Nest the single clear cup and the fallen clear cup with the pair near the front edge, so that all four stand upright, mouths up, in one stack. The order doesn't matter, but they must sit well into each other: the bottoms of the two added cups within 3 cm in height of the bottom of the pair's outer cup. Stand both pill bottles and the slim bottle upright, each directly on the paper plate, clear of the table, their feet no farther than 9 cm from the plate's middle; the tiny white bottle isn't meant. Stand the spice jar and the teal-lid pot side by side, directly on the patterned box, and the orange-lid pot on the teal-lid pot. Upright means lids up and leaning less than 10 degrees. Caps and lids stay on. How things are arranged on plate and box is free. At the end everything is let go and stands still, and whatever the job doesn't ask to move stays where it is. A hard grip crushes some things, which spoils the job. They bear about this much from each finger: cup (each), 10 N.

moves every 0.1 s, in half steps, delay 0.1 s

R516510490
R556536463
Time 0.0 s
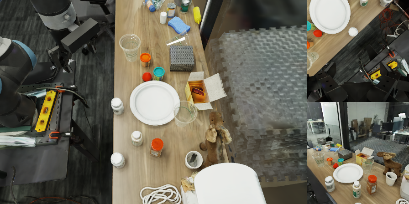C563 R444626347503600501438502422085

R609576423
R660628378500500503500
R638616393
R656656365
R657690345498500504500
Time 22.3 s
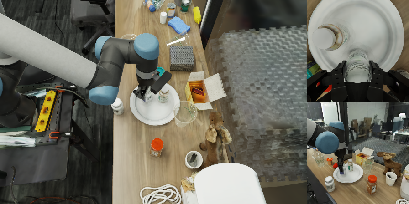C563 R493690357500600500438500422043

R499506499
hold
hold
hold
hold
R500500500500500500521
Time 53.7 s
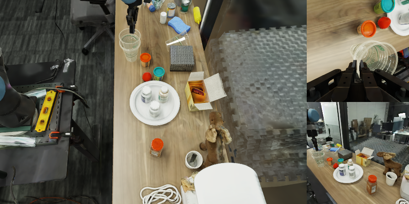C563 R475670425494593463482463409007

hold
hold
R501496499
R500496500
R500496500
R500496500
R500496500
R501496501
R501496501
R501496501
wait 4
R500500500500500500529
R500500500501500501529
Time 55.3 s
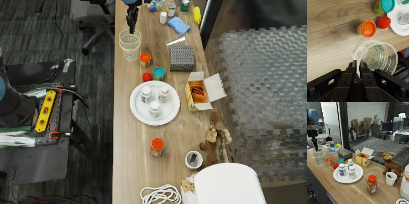C563 R475671425493593463482463409007

R500500500501500501529
R500500500500500500529
R500500500500500500515
hold
hold
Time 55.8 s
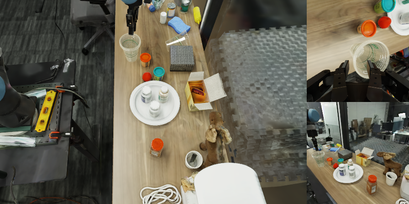C563 R475671425493593463483463409036

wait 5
R500476500
R500452500
R500428500500500500540
R500412500500500500540
R500428500500500500540
R499448499500500500540
R499470499500500500536
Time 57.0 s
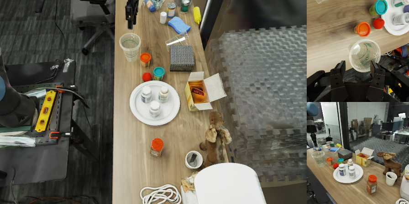C563 R476661425493593463483463409057

R499484499500500500520
R500492500500500500509
R500496500500500500509
hold
hold
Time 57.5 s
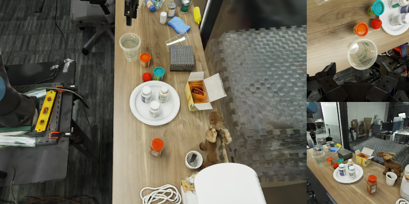C563 R475658425493593463483463409085

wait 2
R508506503501496499500
R532516511503490494500
R566532523503478489500
R605552535503466480500
R640568546503454475500
R666580555502446468500
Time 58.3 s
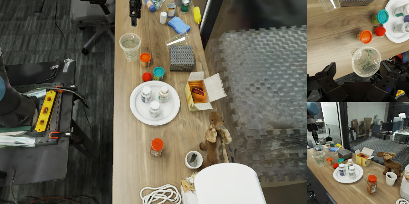C563 R482661427500593464488465407085

R677584558498442463500
R677584558494440462500
R667578554491444462500
R647568547491448464500
R622556538489458469500
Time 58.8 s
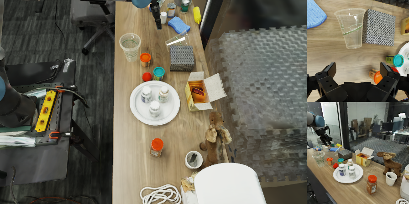C563 R508672435528591468509464407085

R588544529492468477500
R556530518493480484500
R531522512496488493500
R514516506497494497500
R507512504
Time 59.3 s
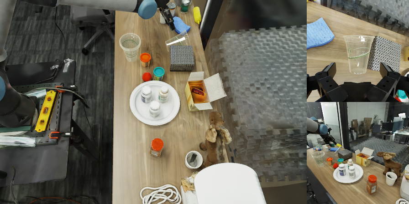C563 R521677439543585470518459410085

R503510503
R500510503
R500508503
R499506501
hold
